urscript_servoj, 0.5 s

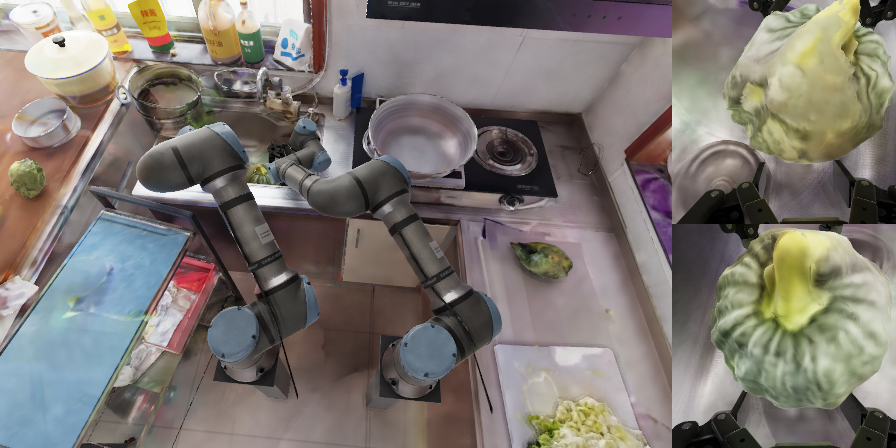R joints -54 -166 -47 -52 115 -61, 709 274 -161, -18 39 -90, 98 16 -12, 88. L joints -54 -150 -76 -59 67 108, 688 421 -153, 5 -46 -89, -94 -32 11, 68. Camera -188 -9 1055, 51 2 -86, 8 -100 2
servoj([-0.9376, -2.8888, -0.8273, -0.8994, 2.0071, -1.0631]) # right
rq_move(0) # right
servoj([-0.9401, -2.6180, -1.3266, -1.0220, 1.1629, 1.8923]) # left
rq_move(57) # left

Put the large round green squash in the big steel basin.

servoj([-0.9310, -2.9016, -0.8096, -0.9043, 2.0073, -1.0594]) # right
servoj([-0.9473, -2.6235, -1.3373, -1.0081, 1.1597, 1.8830]) # left
rq_move(55) # left
